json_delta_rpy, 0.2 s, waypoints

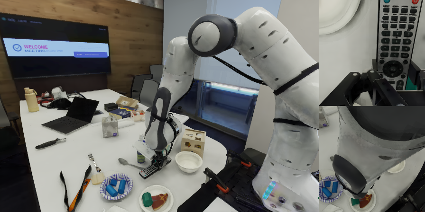R 484 136 56, 3 -9 -100, 100 6 2, 49. Camera -35 584 637, 71 -63 -33, -66 -75 2

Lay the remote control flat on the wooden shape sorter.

{"arm": {"position": {"x": -12.5, "y": -7.0, "z": 12.3}, "rotation": {"roll": -0.9, "pitch": 1.7, "yaw": -0.3}, "grip": 0.10}}
